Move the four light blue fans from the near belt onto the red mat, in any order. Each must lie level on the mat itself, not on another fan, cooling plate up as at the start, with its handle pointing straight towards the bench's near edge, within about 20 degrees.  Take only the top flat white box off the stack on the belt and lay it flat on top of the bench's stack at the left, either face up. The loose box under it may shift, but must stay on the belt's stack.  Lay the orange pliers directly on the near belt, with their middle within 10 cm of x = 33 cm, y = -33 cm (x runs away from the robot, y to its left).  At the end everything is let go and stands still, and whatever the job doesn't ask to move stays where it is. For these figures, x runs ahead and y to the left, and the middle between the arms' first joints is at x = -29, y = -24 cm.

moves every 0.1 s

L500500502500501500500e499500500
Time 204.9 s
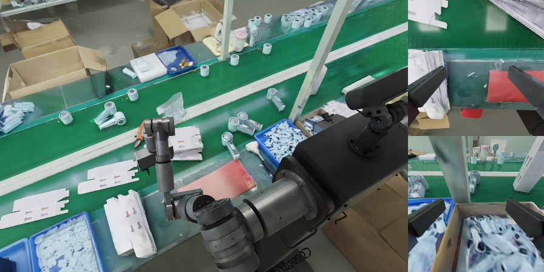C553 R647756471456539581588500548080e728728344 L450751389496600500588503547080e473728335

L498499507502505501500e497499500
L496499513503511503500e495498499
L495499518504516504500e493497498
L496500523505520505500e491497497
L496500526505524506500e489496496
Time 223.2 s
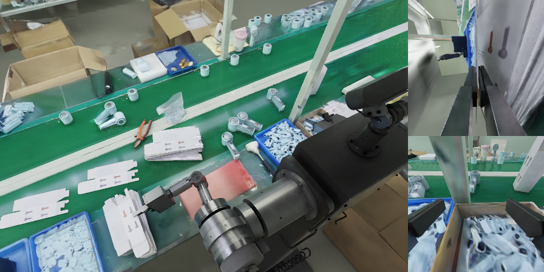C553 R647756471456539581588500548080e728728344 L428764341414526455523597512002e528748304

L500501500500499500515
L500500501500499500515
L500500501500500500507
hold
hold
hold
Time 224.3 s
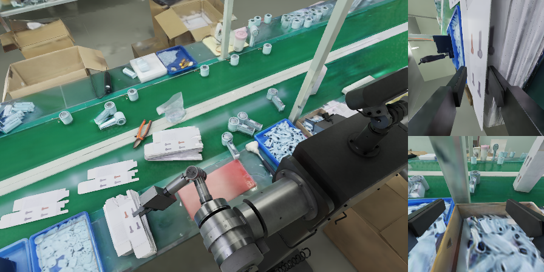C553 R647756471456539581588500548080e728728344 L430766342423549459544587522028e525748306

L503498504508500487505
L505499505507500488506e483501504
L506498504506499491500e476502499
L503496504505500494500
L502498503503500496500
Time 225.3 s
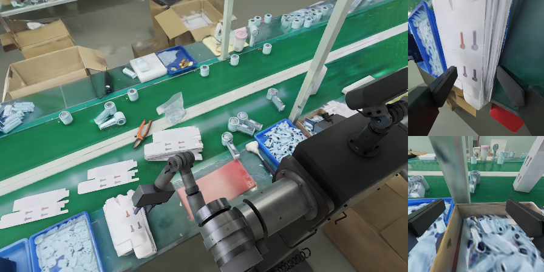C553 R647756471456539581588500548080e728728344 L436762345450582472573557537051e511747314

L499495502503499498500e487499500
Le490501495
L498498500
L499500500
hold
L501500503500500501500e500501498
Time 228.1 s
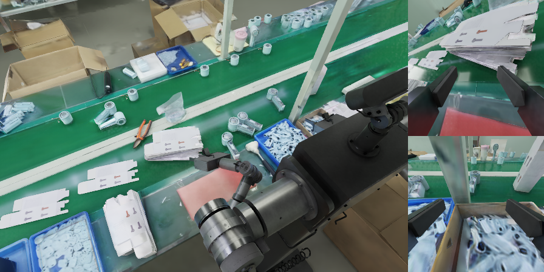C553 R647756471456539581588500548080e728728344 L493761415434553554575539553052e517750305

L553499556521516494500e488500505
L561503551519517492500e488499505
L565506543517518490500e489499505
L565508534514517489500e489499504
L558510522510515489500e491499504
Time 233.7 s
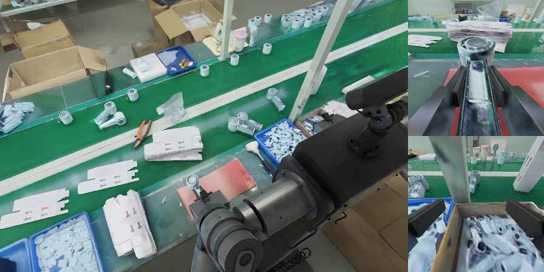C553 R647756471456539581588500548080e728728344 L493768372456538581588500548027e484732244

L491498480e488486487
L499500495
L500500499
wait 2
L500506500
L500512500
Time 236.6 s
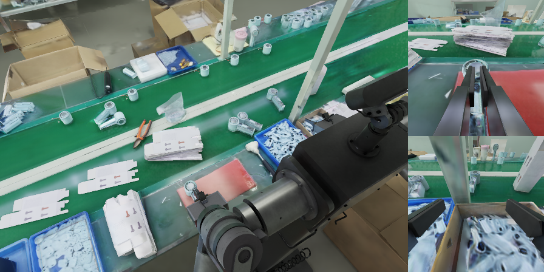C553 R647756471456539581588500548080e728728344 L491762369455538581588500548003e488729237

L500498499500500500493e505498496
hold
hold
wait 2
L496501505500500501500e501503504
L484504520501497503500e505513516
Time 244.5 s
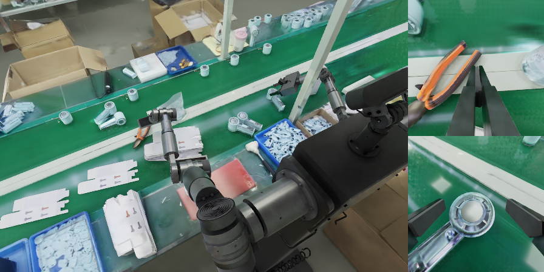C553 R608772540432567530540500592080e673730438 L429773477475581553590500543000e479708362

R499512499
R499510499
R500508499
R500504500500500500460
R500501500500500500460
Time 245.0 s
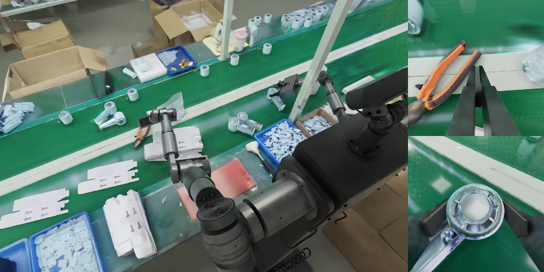C553 R608776539432567530540500592060e673731438 L429773477475581553590500543000e479708362

R500500500500500500460
R500500500500500500460
R500500500500500500460
R500500500500500500460
R500494500
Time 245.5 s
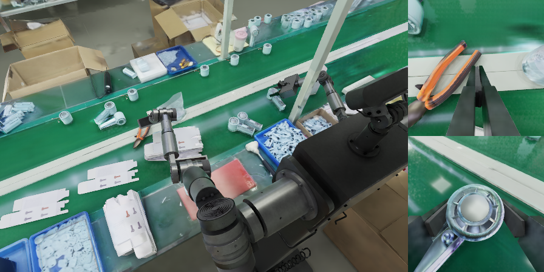C553 R608776539432567530540500592058e673731438 L429773477475581553590500543000e479708362

R500488500
R500485501
R500485501
R500485501
R500486501
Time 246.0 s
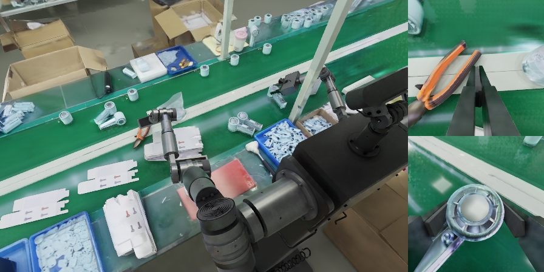C553 R608770539432567529540500592058e673730439 L429773477475581553590500543000e479708362

R500492500
R500497500
hold
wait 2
R504498499499501501490e503501499
R515493495498502502490e512504496
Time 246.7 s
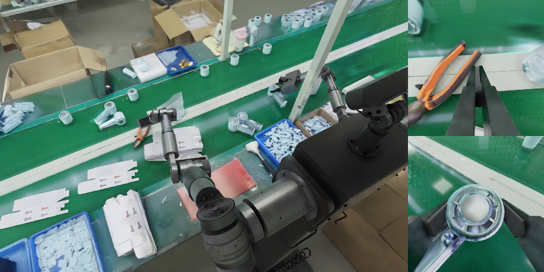C553 R608767538431566529540502592058e674731438 L429773477475581553590500543000e479708362

R529487488497502504490e524509492
R543481480496502504490e537512487
R552477469495501504490e547513483
R555473456495499503490e555512478
R553471442495496501490e560509475
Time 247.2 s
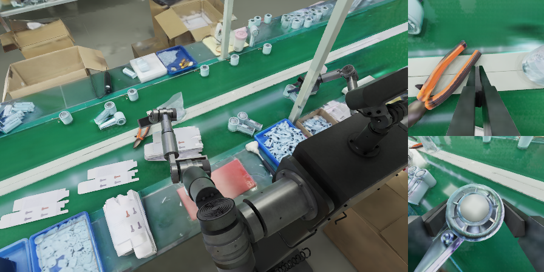C553 R630754521425562522539514591058e694735431 L429773477475581553590500543000e479708362

R549472428494493498490e563504473
R544476416493490495490e563498472
R539482409493487492490e560493473
R536487407492486490490e555489476
R533492412492486489490e548487479
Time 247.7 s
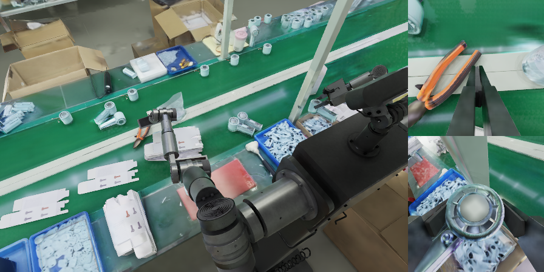C553 R649742476429571497521525594058e723734418 L429773477475581553590500543000e479708362

R529496425493487489490e540486483
R524498442495489491490e530488488
R516500466497494494490e517492492
R507501487499498497490e507497497
R501500497
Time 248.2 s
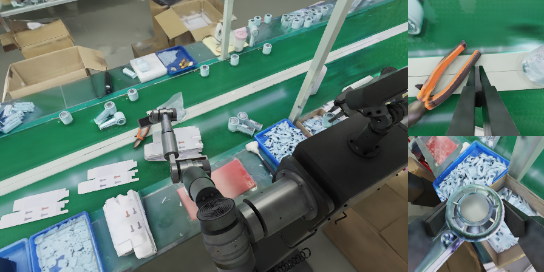C553 R657741455439577484512530595058e733731413 L429773477475581553590500543000e479708362

hold
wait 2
R487503497501499501490e493505499
R451508488505495504490e472517499
R409507474510491508490e446529499
R380494459513487512490e426533499
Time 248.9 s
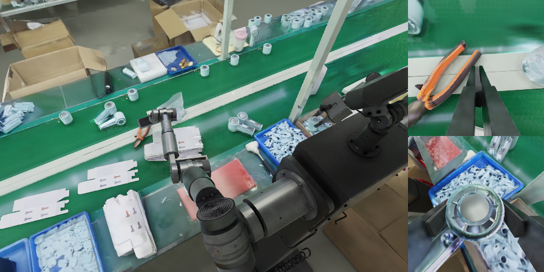C553 R633743449435575487503520598058e721737413 L429773477475581553590500543000e479708362

R375476448516485516490e420528500
R393464448516487516490e429519499
R431470461510491511490e451510500
R471484482504496505490e478503500
R493495496
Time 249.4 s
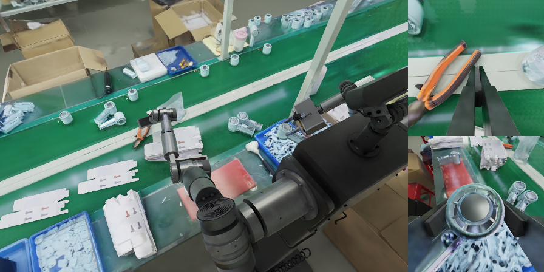C553 R596732431425565488486501599058e695744413 L429773477475581553590500543000e479708362

hold
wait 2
R495502500499501500490e498501499
R480507500495503500490e489502498
R461513498490506500490e476503497
R442519492487509498490e463503496
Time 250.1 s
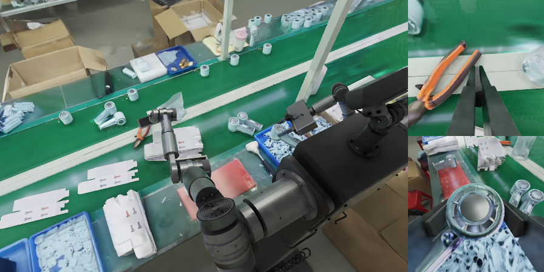C553 R585737431424565489494511599058e688745412 L429773477475581553590500543000e479708362

R426526484486510496490e452502495
R415531474487510495490e445500493
R410535464490510494490e441496492
R409536454495508493490e439492491
R412534447501507494490e438488490
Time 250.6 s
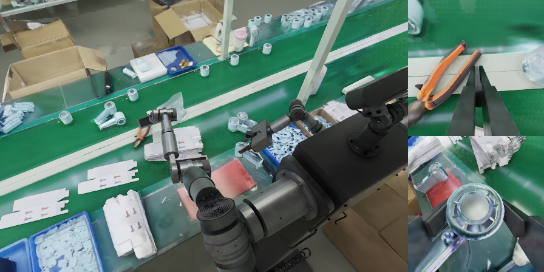C553 R541756417430571494518527595058e662743408 L429773477475581553590500543000e479708362

R418529445506506495490e441484489
R427524447510504498490e445482488
R436516453514502501490e451481488
R448510459515500503490e459481488
R458503466513499504490e467483490
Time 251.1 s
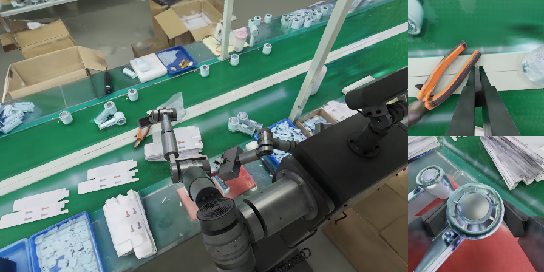C553 R509767396430570513526507596058e638735403 L429773477475581553590500543000e479708362

R470500476511499504490e475487492
R482498485507499503490e485491495
R493499493e494496497
R498499499
hold
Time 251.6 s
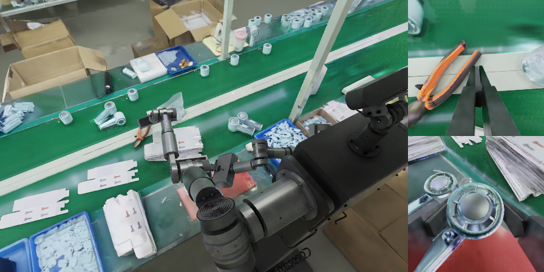C553 R503767391428567519525500597058e632732401 L429773477475581553590500543000e479708362

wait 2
R500506500
R500512500
R500514500
R501514500e505506484
R501510500e505506482
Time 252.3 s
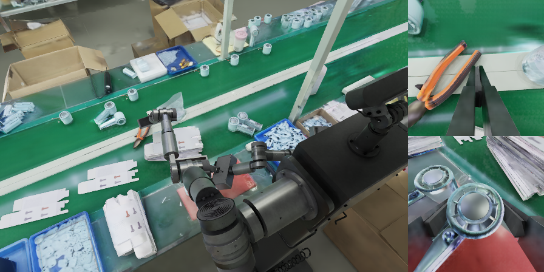C553 R502772391428566519525499597058e633734398 L429773477475581553590500543000e479708362

R502509498
R500507499
R500505500500500499514
R500502500500500499513e501501494
R500499499500500500510e501502494
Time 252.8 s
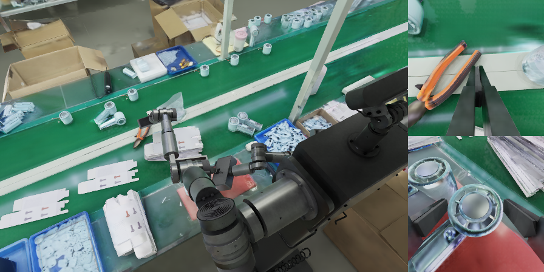C553 R502774391428567519525500597072e634735395 L429773477475581553590500543000e479708362

hold
hold
hold
R500494501
R500488500
R499485500
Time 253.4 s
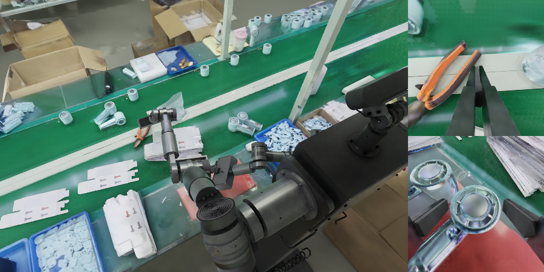C553 R503772391429568519526500597072e634735395 L429773477475581553590500543000e479708362

R499487500
R499487500500500501508
R500485500500500500508
R500487500
R499493500
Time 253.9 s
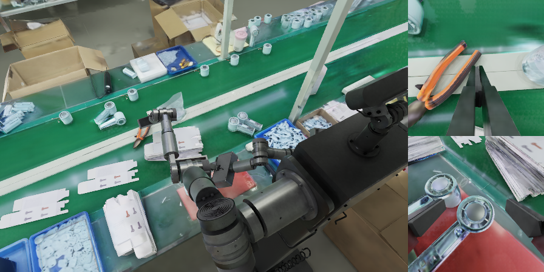C553 R503766391429568519526500597079e632733395 L429773477475581553590500543000e479708362

hold
hold
hold
R500499505e501500501
R502495518501500498500e499499502
R506492536503501495500e497497504
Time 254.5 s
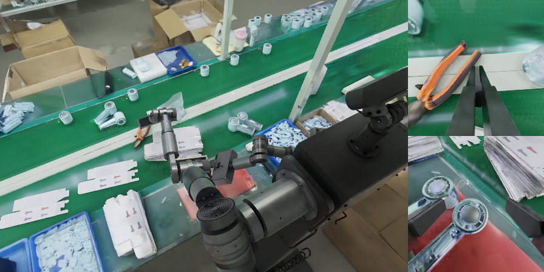C553 R503764395430569519525498597079e632733396 L429773477475581553590500543000e479708362

R509488551503501493500e494494506
R513486560502501491500e493492509
R519485565500500490500e492491510
R523484564499498490500e492491511
R526486559498497491500e493490512
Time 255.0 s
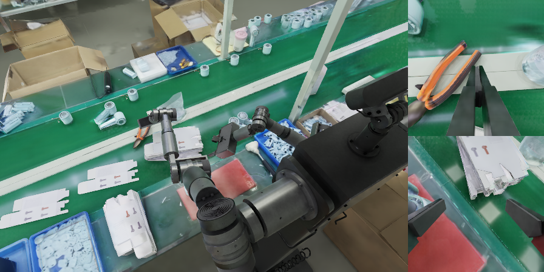C553 R512756425443580519520491598079e628729400 L429773477475581553590500543000e479708362

R527487552496495493500e494491512
R527488543495495494500e494491511
R524490534495495496500e495492510
R517492524496496498500e497494508
R510495514498498499500e498497505
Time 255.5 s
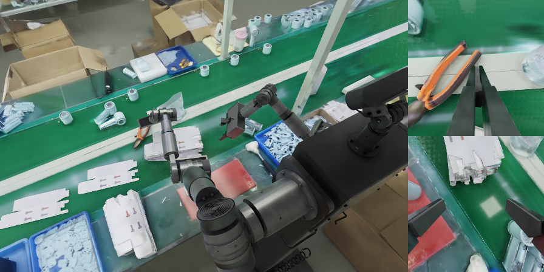C553 R524752443448585509510496599079e626725405 L429773477475581553590500543000e479708362

R504498506e500499502
hold
hold
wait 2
R502504504500498499500e501499505
R506514514501493496500e503496518
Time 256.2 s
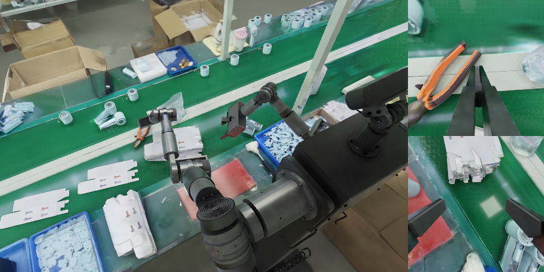C553 R525753445449586507506496600079e626724408 L429773477475581553590500543000e479708362

R512524529501487492500e505492535
R521529545501484490500e508486548
R528526556500484491500e511481555
R532520560499485493500e513478555
R533512559498488495500e513476550
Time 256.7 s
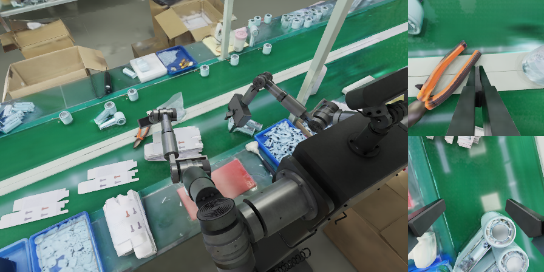C553 R536766467462592492475498597079e630717430 L429773477475581553590500543000e479708362

R529505549498492497500e511478540
R519500532498496499500e507485525
R508499515e503493511
R502500504
hold
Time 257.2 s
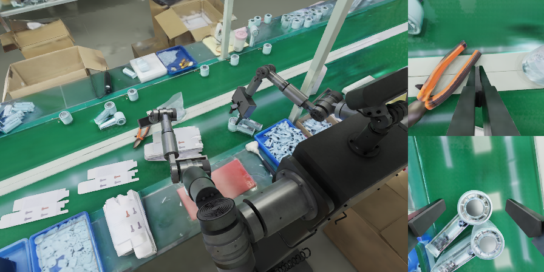C553 R543767477464592488470500595079e633711440 L429773477475581553590500543000e479708362

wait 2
R501506499500498500500
R502512499500495500500
R502512499500495499500
R501512499
R500513500
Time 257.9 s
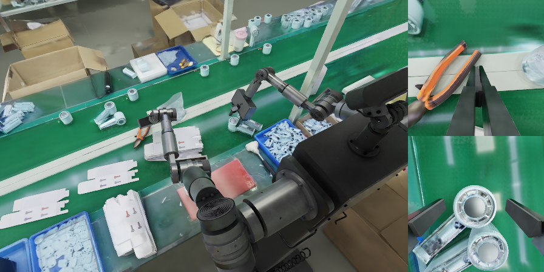C553 R544772478465593487464500593079e633711440 L429773477475581553590500543000e479708362

R501515500
R501513499
R500510499
R500508499
R500505499500500500460
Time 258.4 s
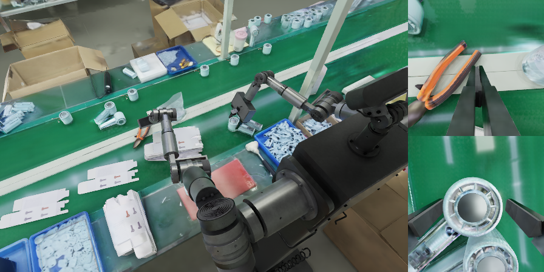C553 R544777478465593487465500594070e633712439 L429773477475581553590500543000e479708362

R500502499500500500460
R500500500500500500460
R500500500500500500460
R500500500500500500460
R500500500500500500460
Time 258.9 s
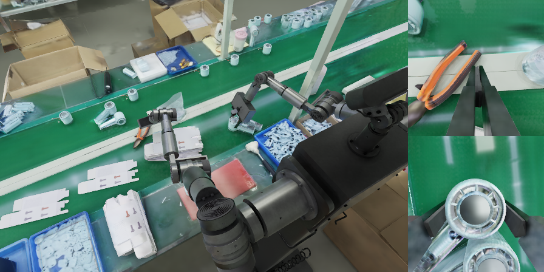C553 R544777478465593487465500594059e633712439 L429773477475581553590500543000e479708362

R500494500
R500488500
R500485500
R499485501
R499485501
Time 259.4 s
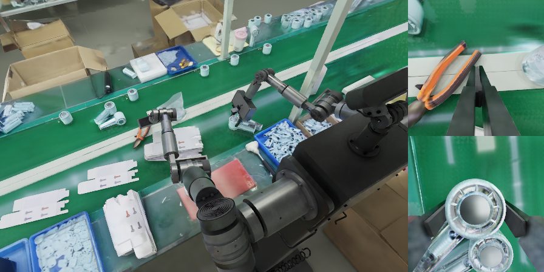C553 R544772477466593486464501593059e633711440 L429773477475581553590500543000e479708362

R499487501
R499487501
R500486500
R499485501
R499485501
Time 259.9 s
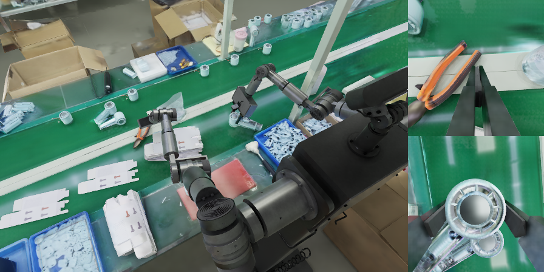C553 R544766477466593486464501593059e632710440 L429773477475581553590500543000e479708362

R499484501
R499487501
R499487501e495497498
R500486500e495497498
R499484500
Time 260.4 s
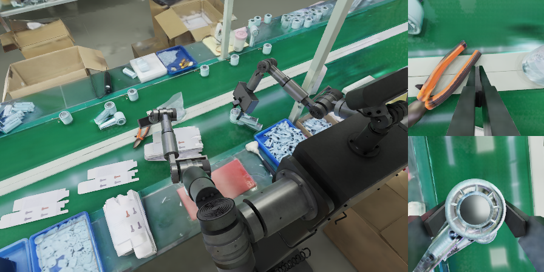C553 R545759478466593486465501594059e631708441 L429773477475581553590500543000e479708362

R499485500
R499484501
R499487500
R499493500
R499498500
